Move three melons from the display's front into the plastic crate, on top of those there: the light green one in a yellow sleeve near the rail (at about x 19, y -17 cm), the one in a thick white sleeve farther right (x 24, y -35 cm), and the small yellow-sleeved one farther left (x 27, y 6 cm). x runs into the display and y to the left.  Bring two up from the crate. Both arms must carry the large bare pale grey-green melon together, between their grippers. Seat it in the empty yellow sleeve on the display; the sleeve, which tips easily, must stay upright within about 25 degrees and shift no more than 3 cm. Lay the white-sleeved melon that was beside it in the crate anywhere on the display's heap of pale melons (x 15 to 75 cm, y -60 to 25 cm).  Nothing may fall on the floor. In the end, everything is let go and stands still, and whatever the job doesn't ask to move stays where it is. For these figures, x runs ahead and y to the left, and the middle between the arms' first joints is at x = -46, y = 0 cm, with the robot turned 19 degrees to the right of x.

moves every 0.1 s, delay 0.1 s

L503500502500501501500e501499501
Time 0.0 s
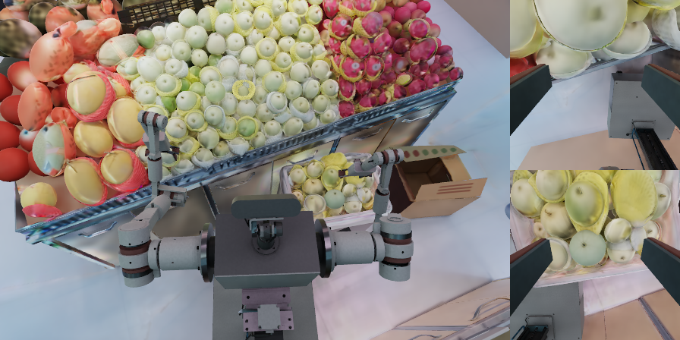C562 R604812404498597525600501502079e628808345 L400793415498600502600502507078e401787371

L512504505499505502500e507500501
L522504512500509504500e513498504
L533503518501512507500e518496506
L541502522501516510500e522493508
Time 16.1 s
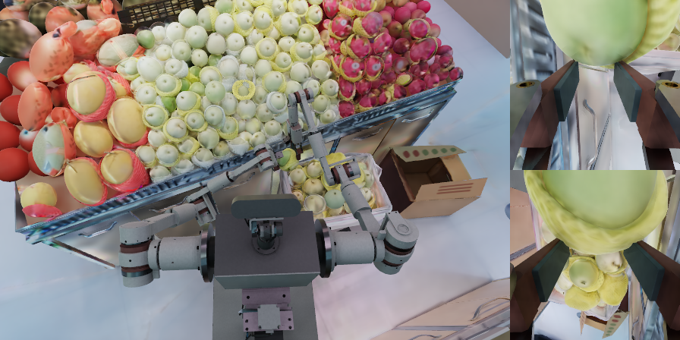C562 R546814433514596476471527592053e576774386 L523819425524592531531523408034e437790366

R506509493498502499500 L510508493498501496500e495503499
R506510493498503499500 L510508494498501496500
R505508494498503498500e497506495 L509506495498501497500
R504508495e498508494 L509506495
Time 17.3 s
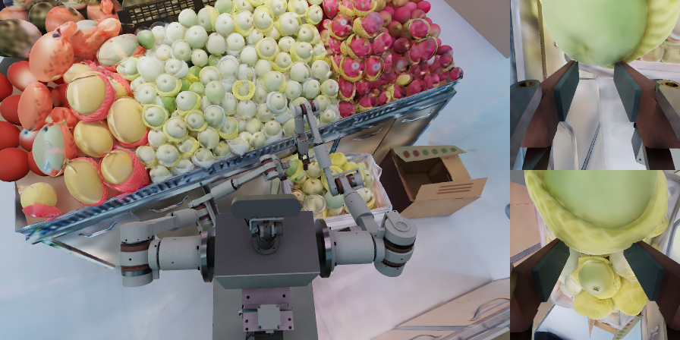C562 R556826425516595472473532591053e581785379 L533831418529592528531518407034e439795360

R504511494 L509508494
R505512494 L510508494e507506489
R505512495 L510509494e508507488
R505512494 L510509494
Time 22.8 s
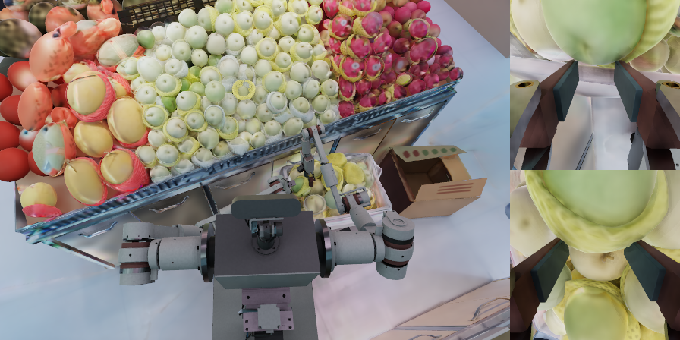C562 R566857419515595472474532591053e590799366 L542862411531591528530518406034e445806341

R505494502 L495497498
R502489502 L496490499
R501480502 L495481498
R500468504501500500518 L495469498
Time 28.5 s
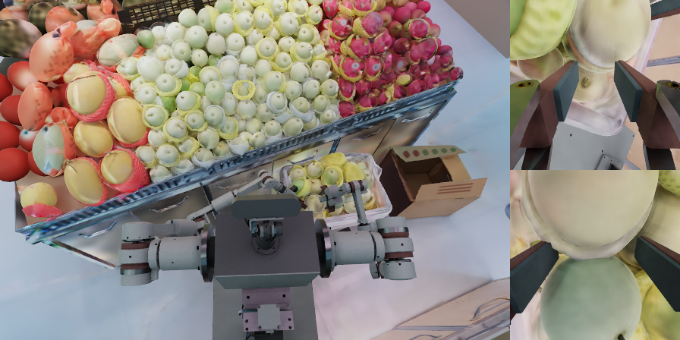C562 R583867396491597521474477594070e621818303 L557864388562577484553444436034e437804349

R498507499 L503506499
R497504500 L504504500e507501495
R496502499 L504503500e508501495
R495501499 L505500500
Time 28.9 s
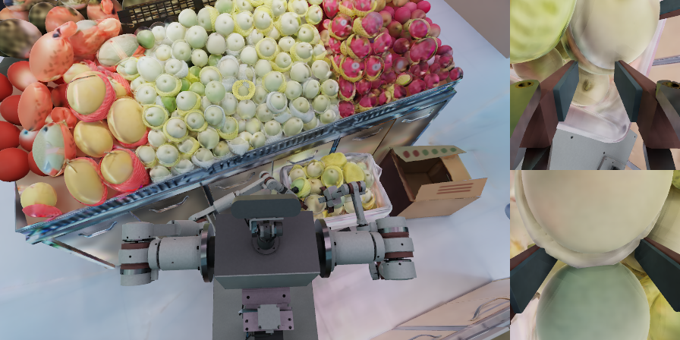C562 R583869396492597521473477594070e620819302 L559866388562577484553444436034e439804348

R495500499 L505500501
R494500498 L505499501
R493500498 L504497500
R493500498 L504497500
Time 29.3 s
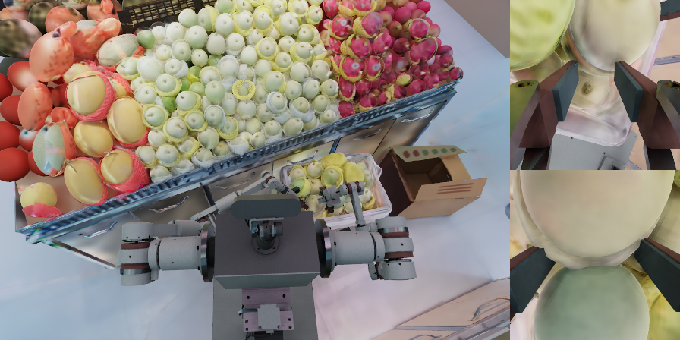C562 R583869396493597521472478593070e619819302 L560866388561578484553445435035e440803348

R493499498 L504497501
R494497499 L503496501
R495496499 L503494501
R496492500 L503491501
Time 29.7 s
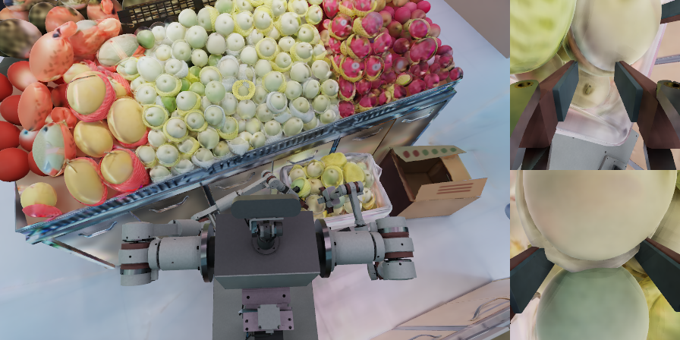C562 R583869395494598521473478594070e619819303 L560865389560578484553446435035e441803349

R496489500 L502488501
R496485501 L503483502
R496482502 L503481503
R496478504 L502478503
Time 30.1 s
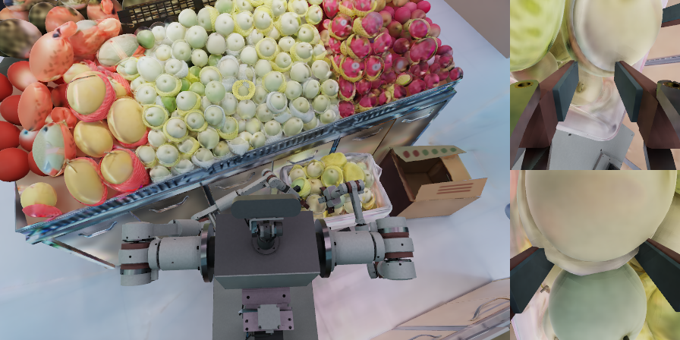C562 R583864394495598520473480594071e619819305 L560860388560578483554445436035e441802350

R496476504 L503476502
R496486503 L503485502
R496496502 L502495501
R495499500 L502498500
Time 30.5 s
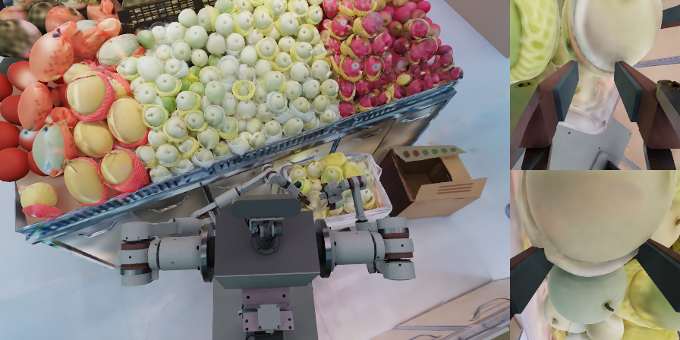C562 R583858396494598520473479594071e618819309 L560854390560578484554446436034e441801351

R495499499 L502498500
R496499499 L502499500
R496499500 L502498500
R496499500 L502498500
R496499500 L502498500
R496490500 L502490500
R496481500 L502481500
R496471502 L500471501
R495465503 L499464502
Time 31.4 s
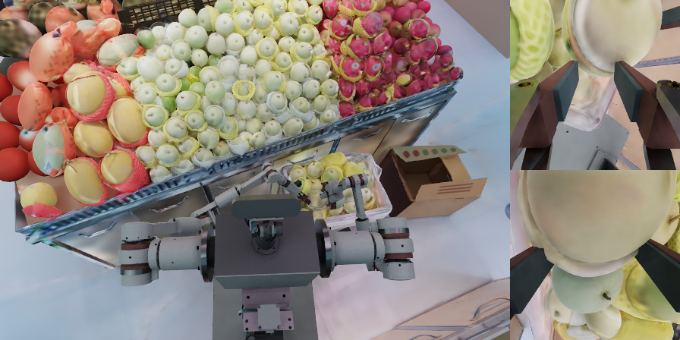C562 R583851395494598519473480594071e617819314 L560847389560578484554445436034e441800353

R489462511502499502500 L494462507502498500500
R483461516504497502500 L489462510503496501500
R478463520507494503500 L486465513505493501500e487496512
R475467523509491504500 L484468515508491502500e485497511
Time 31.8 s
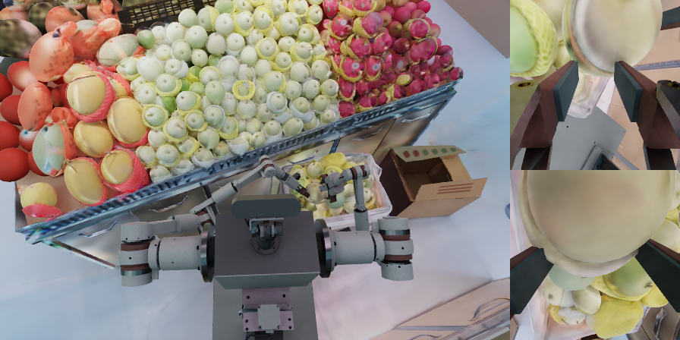C562 R578835401491597524469474591071e614817325 L555831394560580491559449437034e438799356

R474471523510490504500 L482471515509491503500
R474472523510490504500 L483473515509491502500
R474475521509490504500 L484476514509490503500
R474476521510490504500 L484478513509490503500
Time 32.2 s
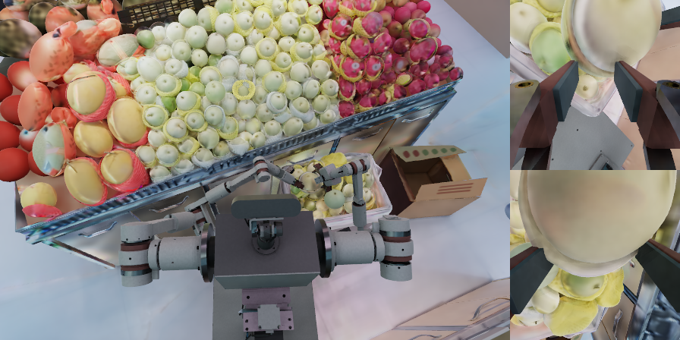C562 R567824411481592535456460581071e612816334 L546820399555583511571461441034e435798359

R474477520510490504500e502496513 L485480512509491502500
R474478519509490504500e503496512 L485481513509490503500e505502496
R482485513506494503500 L490486510506493502500e509502494
R487490507504496502500 L496491505503496500500
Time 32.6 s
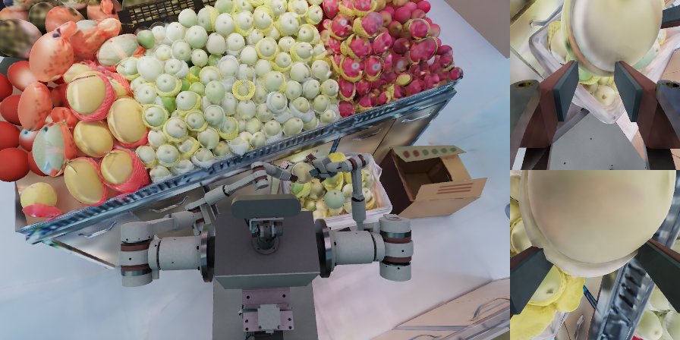C562 R558815419472585544448448568072e612814338 L540812404548583528580473446034e435798359

R487491506503496503500 L495492505503496501500
R487491506503496503500 L495492505504496501500
R488491507503497502500 L496493506504496500500e505502495
R491494504502498502500 L497495504502497500500e506503493
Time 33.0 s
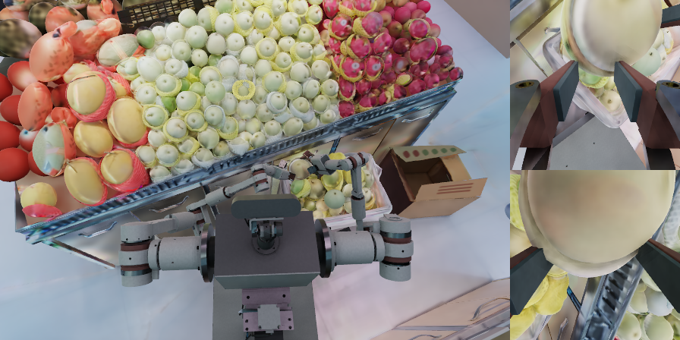C562 R555812423467582546445444561072e611814340 L537809406544583535583477449034e436798358

R490494503502497502500 L497495503502497500500
R488492505503497503500 L496493505503497501500
R488491506503497503500 L495492506503496501500
R488491506502497502500 L495492506503496500500
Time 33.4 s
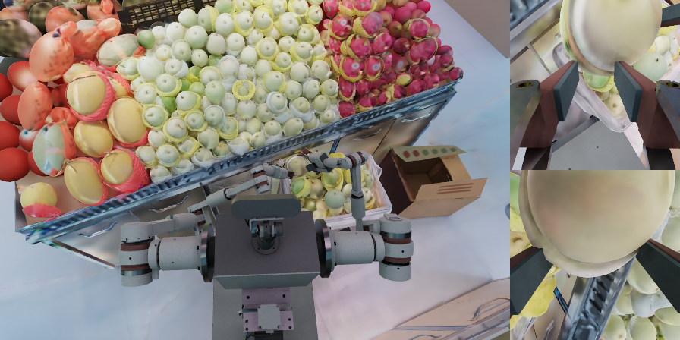C562 R551809425463579548442440555072e611813341 L535807408541582540586480453034e438798357

R488491506502497502500 L495493506503496500500e505501496
R489492505502497503500 L496493506503497501500e507501495
R489492504502497502500 L497494505502497500500
R488491505503498502500 L495493506502497500500
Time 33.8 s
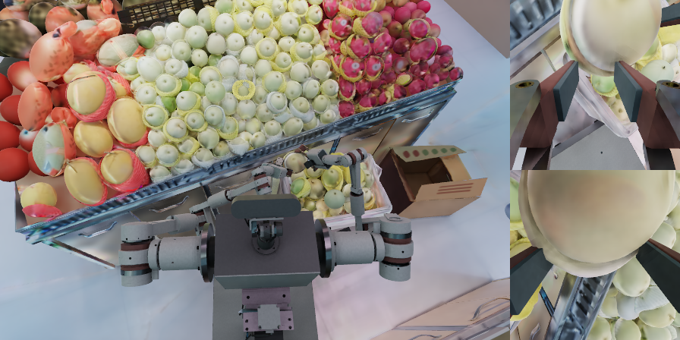C562 R548806428460577549440437550072e610812343 L532804410538581545588483456034e439798357

R487491506503498503500 L495493506503497501500
R487492505502497503500 L495492507503496501500
R488491505502497502500 L495492506503496500500
R488491505502497502500 L495492506503497500500e504501497
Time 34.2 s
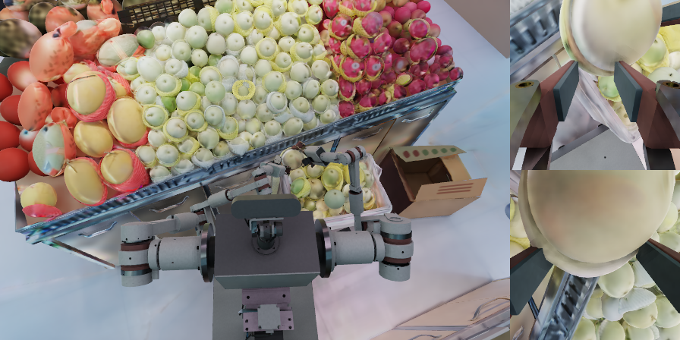C562 R544803432456574551439433543072e609811345 L529801413533580551591487460034e440797357

R490494503 L497495504e505501496
R483486510502496503500 L491489511503496501500
R473477518505494504500 L482480519506493502500
R470474521504496503500 L478476522504495500500
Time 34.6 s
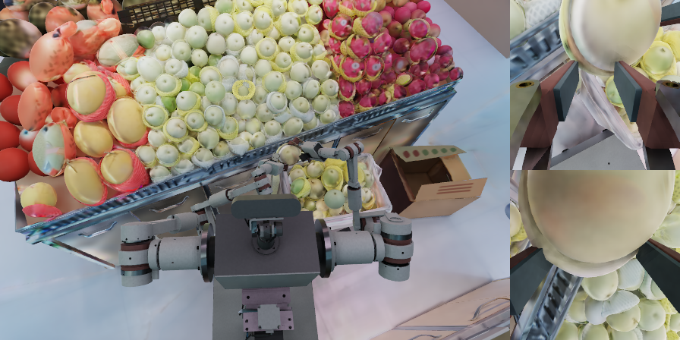C562 R537797437451569552438430535072e606809351 L524796417528577557593492465034e440796359

R470474521 L477476523
R477481515 L483482518
R484489508 L490490512
R486492506 L492494509
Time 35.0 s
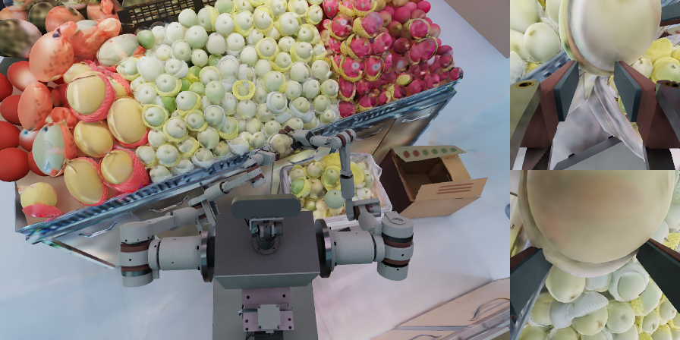C562 R529790445449568552438429533073e600804360 L516789424527577558594492467034e438793363

R486492506 L491493509
R486493506 L491493509
R487493506 L492493510
R490495503 L495496507e492495509
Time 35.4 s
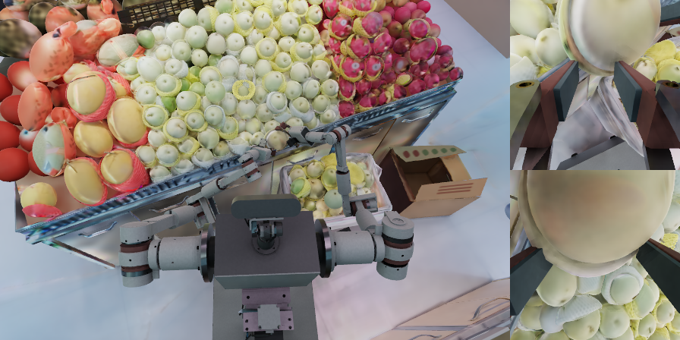C562 R525787448449569552438429533073e597802363 L512787427527577558594492467034e435792365

R489497503 L495497506e490495509
R487497505 L491497509
R486497506 L490498510
R486497507 L491498510
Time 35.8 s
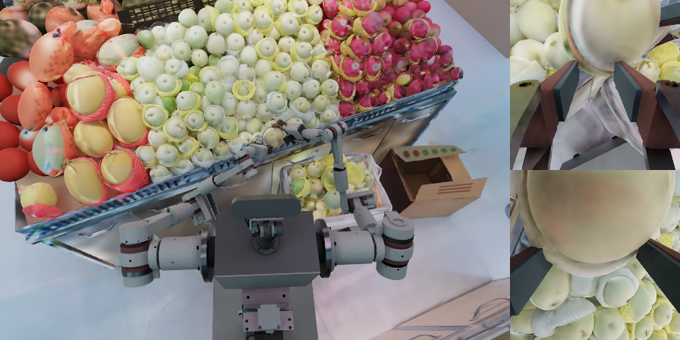C562 R521787451449569552438429533073e594800366 L508786430527577558594492467034e432791368

R486497507 L491498510
R485497506 L491498510
R489498503 L494498507
R489499503 L494499507e490497506
